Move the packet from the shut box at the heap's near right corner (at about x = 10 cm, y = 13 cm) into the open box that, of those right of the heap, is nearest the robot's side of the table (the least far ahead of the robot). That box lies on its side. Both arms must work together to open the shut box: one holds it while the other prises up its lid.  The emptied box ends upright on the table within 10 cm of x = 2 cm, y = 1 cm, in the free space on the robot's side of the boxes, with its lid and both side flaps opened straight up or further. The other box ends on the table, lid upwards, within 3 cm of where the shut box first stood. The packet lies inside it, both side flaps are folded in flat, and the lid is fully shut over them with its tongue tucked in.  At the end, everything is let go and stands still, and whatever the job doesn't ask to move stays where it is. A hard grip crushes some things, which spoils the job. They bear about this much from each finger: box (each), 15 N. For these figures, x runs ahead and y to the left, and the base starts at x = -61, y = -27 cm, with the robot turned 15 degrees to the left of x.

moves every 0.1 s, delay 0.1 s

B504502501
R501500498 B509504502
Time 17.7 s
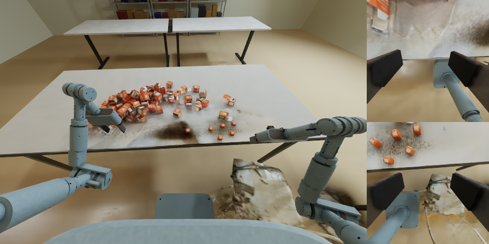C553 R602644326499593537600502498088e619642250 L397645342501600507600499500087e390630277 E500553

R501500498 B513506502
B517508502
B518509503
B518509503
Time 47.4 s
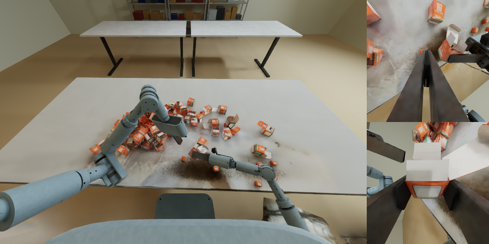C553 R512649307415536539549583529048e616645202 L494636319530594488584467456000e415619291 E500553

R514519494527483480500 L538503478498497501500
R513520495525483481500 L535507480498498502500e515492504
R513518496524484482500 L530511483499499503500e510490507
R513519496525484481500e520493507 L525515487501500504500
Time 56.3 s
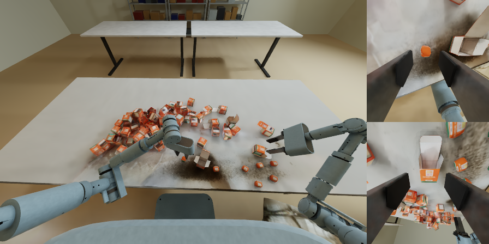C553 R620658323466592517459501409065e620640248 L496662311514599496592486463048e417628280 E500553

R488527502 L503526498e502511484
R491523502500500500495 L503523498500500500495e504511483
R492519502500500500495 L503520497500500500495
R495512501500500500495 L501512499500500500495
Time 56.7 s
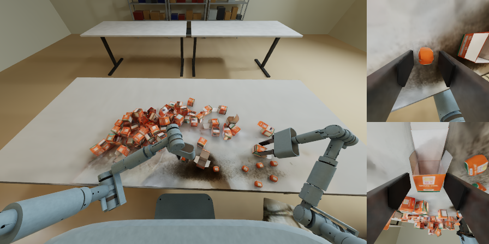C553 R616669324466592517457501410062e615643243 L497673310513599496592486462045e417632275 E500553

R497505500500500501495 L500505499500500500495
R499502500500500500495 L500502499500500500495e505503493
R500501500500500500495 L500501500500500500495e507503493
R500500500500500500495 L501500499499500500495
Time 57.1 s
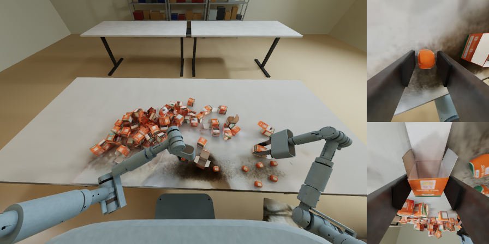C553 R615672325466592517457501410054e613643241 L497675310513599497592486462038e417633273 E500553

R500500500500500500495 L501500500500500500495
R500500500500500500495 L500500501500500500495
R500500500500500500495 L500500499500500500495
L500500500500500500495
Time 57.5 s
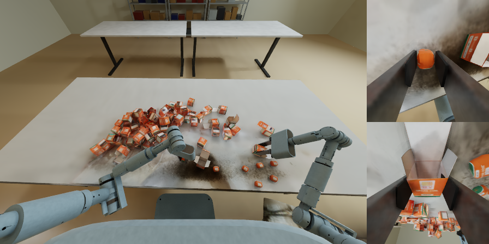C553 R615672325466592517457501410048e613643241 L497675310513599496592486462031e418634272 E500553

L500500500500500500495
L500499501500500500495
L500500500500500500495
L500500500500500500495
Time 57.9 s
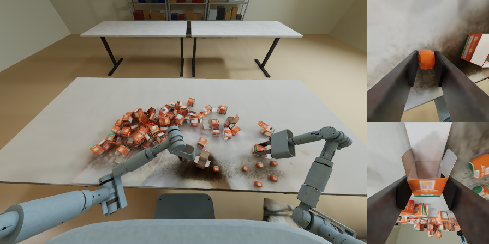C553 R615672325466592517457501410048e613643241 L497675310513599496592486462026e418634272 E500553

L500500499500500500495
L500500500500500500495
L500500500500500500495
L500500501500500500508
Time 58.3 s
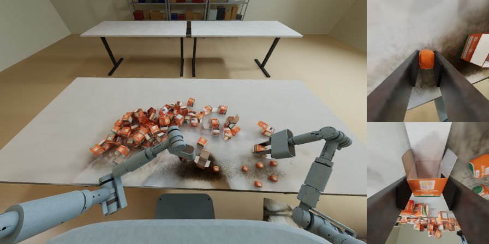C553 R615672325466592517457501410048e613643241 L497675310513599496592486462023e418634272 E500553

hold
hold
R499493500 L500492500
R500486500 L500485500
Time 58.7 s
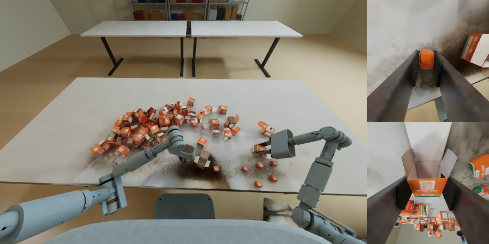C553 R614671324466592517457500410048e614643242 L497675310513599496592487462022e418633272 E500553

R500477501500499500500 L501473501
R499469501501498499500 L501463502
R495473503502488497500 L504460510500498497500
R491480503502478495500 L505460517499497496500
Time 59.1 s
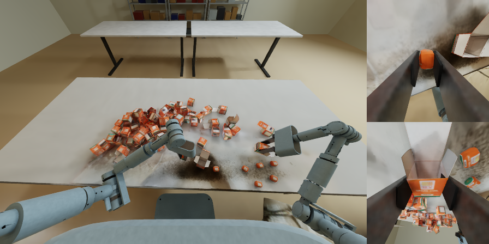C553 R613662324465593515462501408048e616641247 L497663310513599496592486462022e422630276 E500553

R488484504503470493500 L506457526498496495500
R485486504503465491500 L508454533497494493500
R485486504503463491500 L508454535497494493500e498467536
R485486505503463491500 L507454535498494493500e492463539
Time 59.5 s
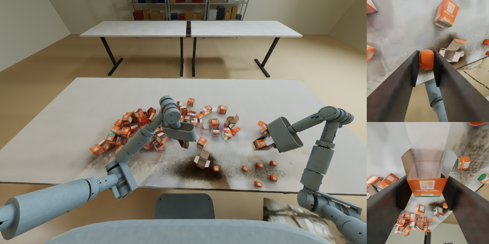C553 R608656325470595505502506400048e621637255 L499647320521598494592478469022e427623283 E500553

R484487505503463491500 L504456535498494494500
R484487504503463491500 L506459531498495495500
R485487504503465491500 L507471522499497496500e495473521
R485487505503466492500e497489522 L507481514499498497500e489478518
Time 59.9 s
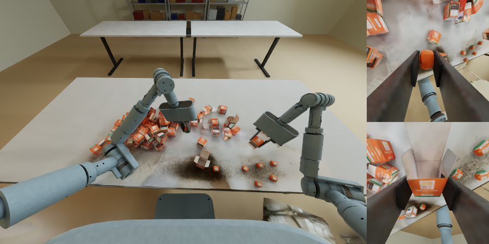C553 R599650326485599495563506423048e626630267 L503627335532595492592467478022e426608296 E500553

R480490506507466494500e493494514 L504493506
R473493506511465496500 L506500501
R466496506514466498500 L507502499
R462499507517467501500 L506502498e492494506
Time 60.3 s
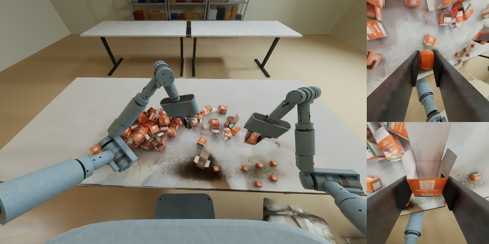C553 R590646328495600503594506467048e625628271 L505624337533594492592466480022e424603300 E500553

R461501506518467502500 L507503498e490493507
R460502505517467502500e499512482 L505503500
R463501504516468501500e499511482 L506502499
R463501504516470502500 L506502498
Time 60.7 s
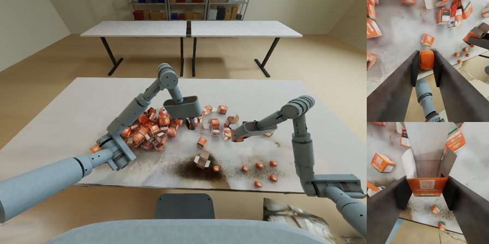C553 R572646332485595526597510521048e626631266 L508625336533594491592466480022e423601302 E500553

R462502504516469503500 L504502499e495495504
R460503503516468503500 L503501499e493494505
R454507500515469508500
R449510498512470512500
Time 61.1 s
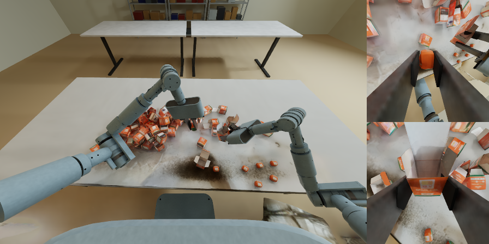C553 R553646334462585537574504567048e629634258 L510626335533594492592465479022e423600303 E500553

R447513496510471514500
R445513496509472515500e487512483
R452513498506479513500e480511492
R457509502505486511500 Le494496504
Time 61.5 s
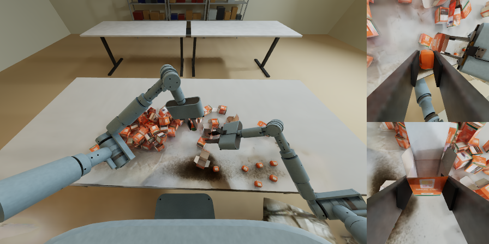C553 R531650333432568527538501592048e627638250 L510626335533594491592466479022e422600303 E500553

R460508505503490510500 Le493495504
R461509507502494509500
R471506506501496506500
R480504503500497504500
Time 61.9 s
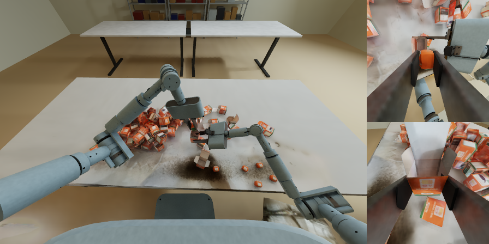C553 R514654336420556520525501597048e618641250 L510626335533594491592466479022e421599304 E500553

R490502502
R498500500
hold
hold
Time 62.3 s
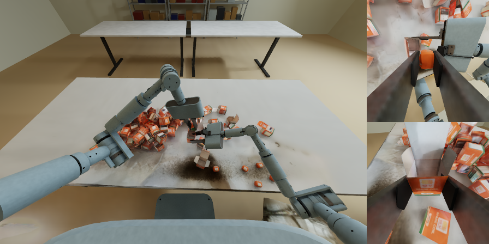C553 R510655336418554519523502597048e615642251 L510626335533594491592466479022e421599304 E500553

hold
L501506501
L502512501
L501517501
L501520502
L498514501500500501500
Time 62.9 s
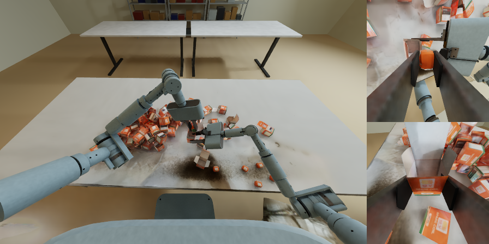C553 R510655336418554518523502597048e615642251 L511631336534594492592465480022e420601303 E500553

L494508501500500502500
L489507503501500504500
L484508504502500506500
L485509504501500506500
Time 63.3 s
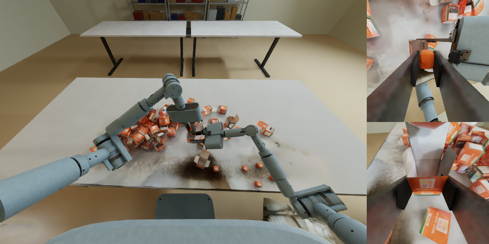C553 R510655336418554518523502597048e615642251 L508635337529595492593470480022e419602303 E500553

L487510503501500505500
L494510501501500504500
L500510500501500504500e510505495
L508508498501500504500e518503494
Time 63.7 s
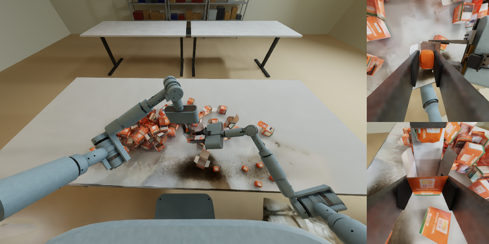C553 R510655336418554518523502597048e615642251 L503640339522597495595478480022e419602303 E500553

L516507495501500504500
L513510497
L509513498
L505510498500501500514
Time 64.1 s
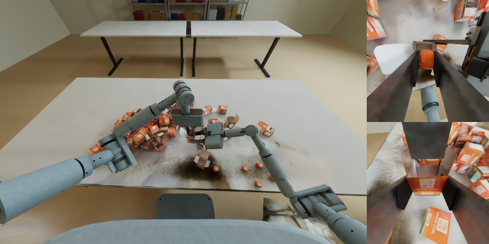C553 R510655336418554518523502597048e615642251 L508644337517598496596482479022e425602301 E500553

L502505499500501500513
Le505504496
Le505504496
hold
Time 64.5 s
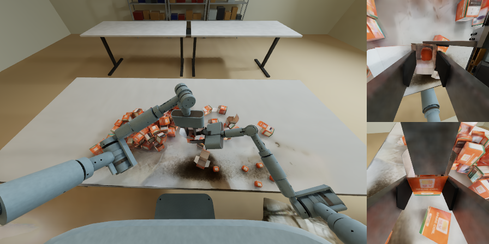C553 R510655336418554518523502597048e615642251 L509646338517599496596483479036e426603300 E500553

L500499499
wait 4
L499494500
L498489501
L497486502502508499500
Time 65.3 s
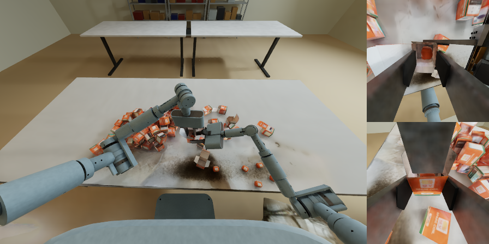C553 R510655336418554518523502597048e615642251 L508645337517599495596483478036e426603300 E500553

L497484501504516498500
L498489501507526496500
L499497501508534495500
L498499501508535495500e489505499
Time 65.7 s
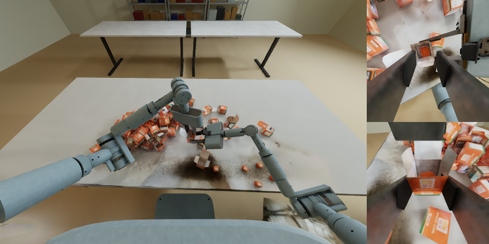C553 R510655336418554518523502597048e615642251 L508640337520598497583481448036e423601302 E500553

L498499501509536495500e491508497
L500500499508534494500
L499499500508532495500
L498499501509533495500
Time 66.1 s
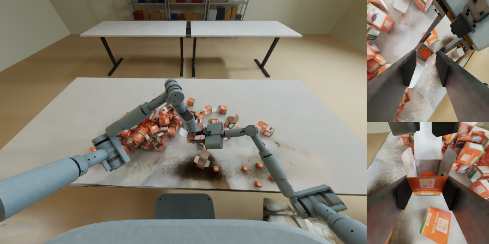C553 R510655336418554518523502597048e615642251 L508639337527596497541485410036e417603303 E500553

L498499501509535495500e496505498
L498499501508532496540e502507495
L501499499506529495540
L500499500504517497532
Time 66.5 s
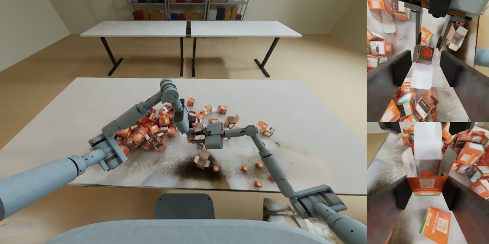C553 R510655336418554518523502597048e615642251 L507639337532595494489497401063e414603303 E500553

L499499501502505500511
Le506504496
Le506505496
hold
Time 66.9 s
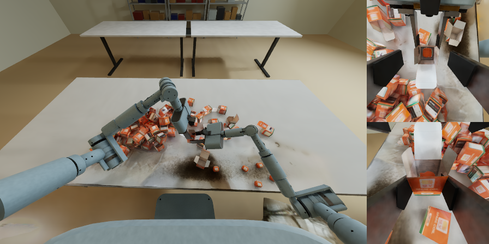C553 R510655336418554518523502597048e615642251 L507639338532594494479501402085e414603303 E500553

hold
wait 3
L500505499
L501510499
L501514498499501499500
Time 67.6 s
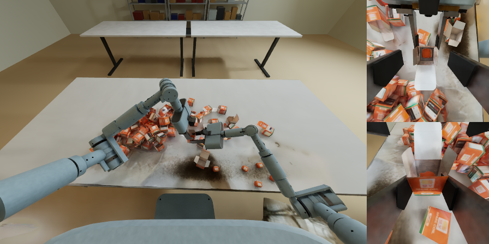C553 R510655336418554518523502597048e615642251 L507640338533594493479500402085e414604302 E500553

L501515498
L500510499500500500460e504509493
L499504500500500500460e505506495
L501501499500500500460
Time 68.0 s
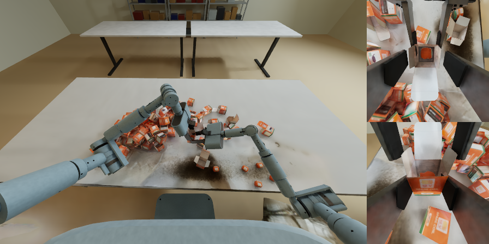C553 R510655336418554518523502597048e615642251 L507645337533594493478500402058e414607300 E500553

L500501500500500500460
L500501500500500500464
L500500500500500500483
L500500500
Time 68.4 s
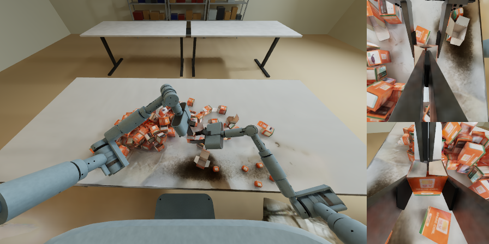C553 R510655336418554518523501597048e615642251 L507645337533594493478500402000e415608299 E500553

hold
L501503500
L501505500
L499496500
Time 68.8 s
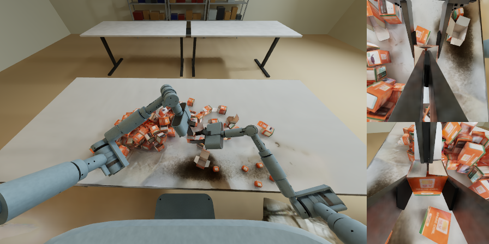C553 R510655336418554518523501597048e615642251 L507646337533594493478500402000e415608299 E500553

L497488500
L491476502
L486466504500500498500
L476473508499500493500
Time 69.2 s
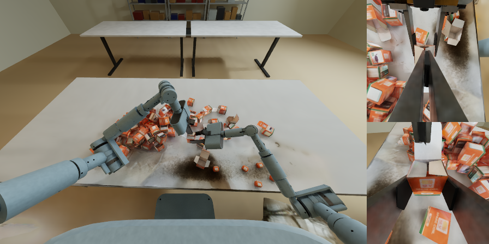C553 R510655336418554518523501597048e615642251 L505639337534594492477500403000e413607300 E500553

L467484510498500490500
L468501509498499492500
L473513507498499494500
L483516503499499496500e489517486
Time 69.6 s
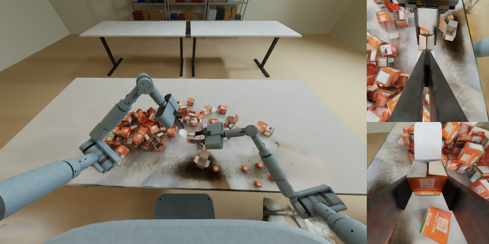C553 R510655336418554518523501597048e615642251 L493634341545589490478500403000e403609299 E500553

L493515501e498514489
L503509498
L507505498
L508503498
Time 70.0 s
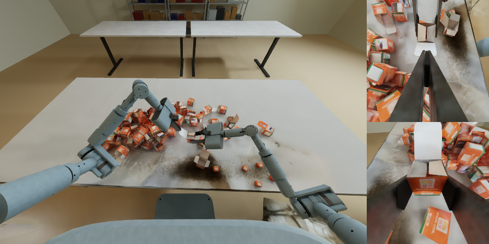C553 R510655336418554518523501597048e615642251 L490639341547588490479500402000e400614295 E500553

L508502498
L507502498
L505503499
L503502499
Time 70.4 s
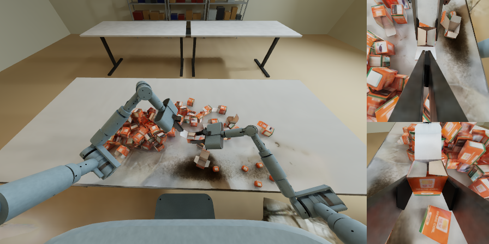C553 R510656336418554518523502597048e615642251 L493640341547588490478501402000e402614295 E500553

hold
hold
hold
hold
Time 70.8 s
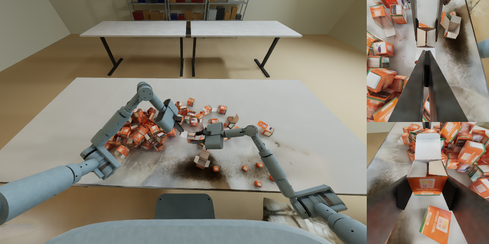C553 R510656336418554518523502597048e615642251 L494641340547588490478500402000e402615295 E500553

hold
L497499501500500499500
L494498502
L487505503498500493500
L481511505496500486500
L481519504496500484500
L485523503496500484500
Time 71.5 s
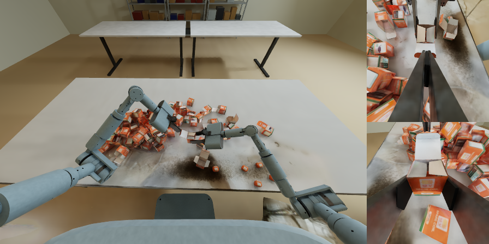C553 R510656336418554518523502597048e615642251 L489643341560579487477501403000e396620290 E500553

L497520500497499491500
L509516497498499497500
L513503495
L511492497
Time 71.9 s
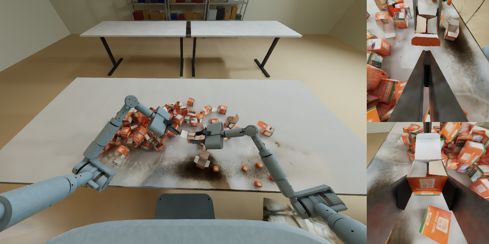C553 R510656336418554518523502597048e615642251 L489651342569571484479499402000e393625284 E500553

L511485498
L512481497
L516482497502500505500
L519485496503500510500
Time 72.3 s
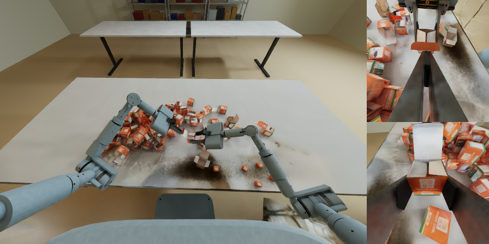C553 R510656336418554518523502597048e615642251 L494645340568572485479499402000e397624286 E500553

L521488495503501511500
L520492496504501511500
L520497496503501509500
L521500495502501507500
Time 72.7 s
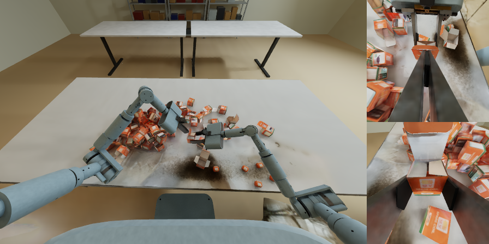C553 R510656336418554518523502597048e615642251 L501641339557582487479500402000e404618292 E500553

L518503496502500505500
L515506496501500503500
L511508497e501494505
L507509499e496495505
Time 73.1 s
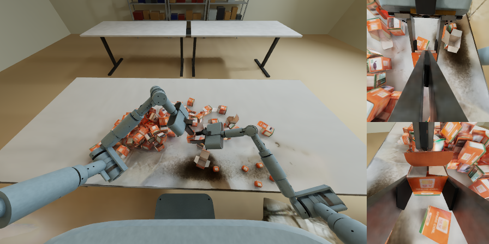C553 R510656336418554518523502597048e615642251 L510643336550586489478500402000e411615294 E500553

L504509500
L503509499
L501505499
L500502500e495496504
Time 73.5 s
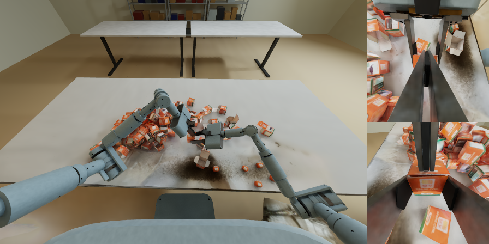C553 R510656336418554518523502597048e615642251 L512646336549586489478500402000e411614295 E500553

L497494501e493492507
L492487502
L493486502
L494488502
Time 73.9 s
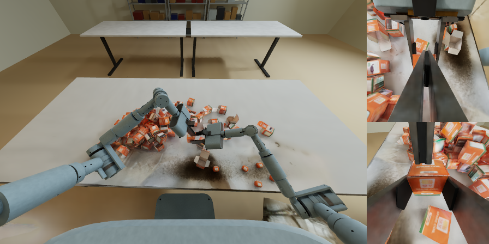C553 R510656336418554518523502597048e615642251 L511644336549586489477500403000e409613297 E500553

L497493502
L500498501
hold
hold
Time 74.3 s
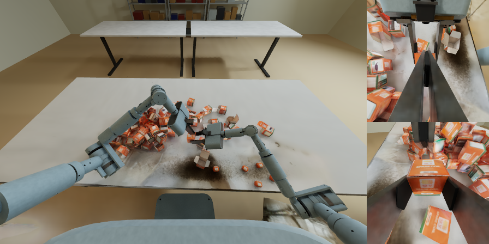C553 R510656336418554518523502597048e615642251 L509642336549586489478500403000e408612297 E500553

L502503500
L505507499
L506510498
L506511498
L504510499
L502509499
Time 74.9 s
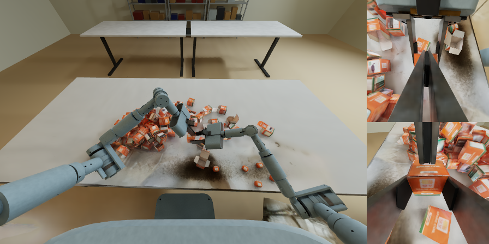C553 R510656336418554518523502597048e615642251 L511645337549586489478500402000e409613297 E500553

L501505499
L500502500
L496494501
L493487501
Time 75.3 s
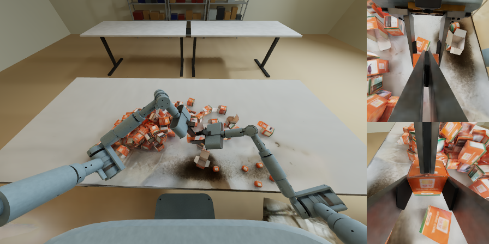C553 R510656336418554518523502597048e615642251 L511647336549586489478500402000e409613296 E500553

L494486502
L494488503
L497494501
hold
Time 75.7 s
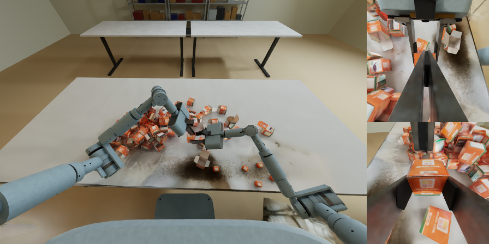C553 R510656336418554518523502597048e615642251 L510642336549586489478500403000e408612297 E500553

hold
hold
L495492499500500501508
L490486498
R495502504 L480476496
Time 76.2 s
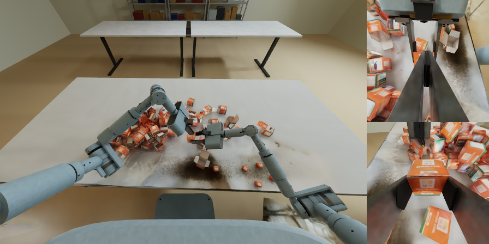C553 R510656336418554518523502597048e615642251 L508640336548587488477500403000e407611298 E500553

R491503508501498500500 L470469493
R482507516500496501500 L465474491
R473510523500496501500 L462480490
R471511524500496501500 L460482488e479509491
